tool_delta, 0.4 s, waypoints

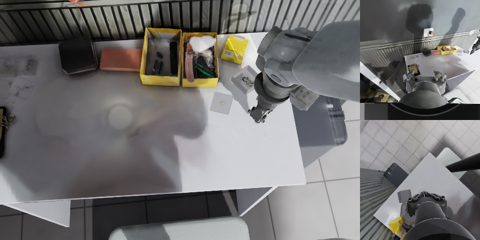R 195 879 344, 0 100 1, -65 0 -76, 5. L -459 715 143, 25 58 77, 96 -2 -29, 89. Camera 915, 0 93 37, 100 0 0

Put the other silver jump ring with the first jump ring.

R489451487500500500495 L500500500500500500501
